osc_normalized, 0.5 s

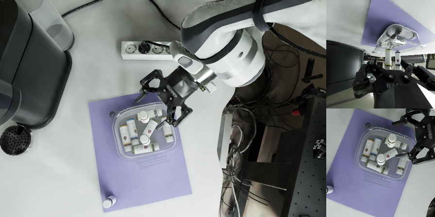R 616 -47 107, 49 71 -50, -82 57 1, 88. Camera 537 54 798, 6 -19 -98, -95 -31 0

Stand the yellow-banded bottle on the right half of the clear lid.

[-0.007, -0.009, 0.012, -0.014, 0.013, 0.000, -1.00]
